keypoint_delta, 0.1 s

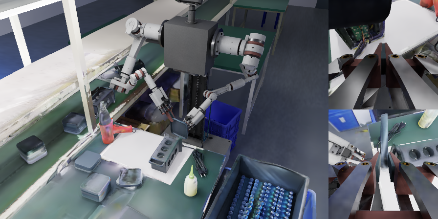R 46 974 1332, 51 78 -35, -61 5 -79, 12. L 90 1111 1359, -69 57 -46, -56 0 83, 0. Camera 1166, 0 56 83, 100 0 0

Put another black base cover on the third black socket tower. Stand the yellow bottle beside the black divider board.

R494509495491506499508504517 L502502501499499500499498500
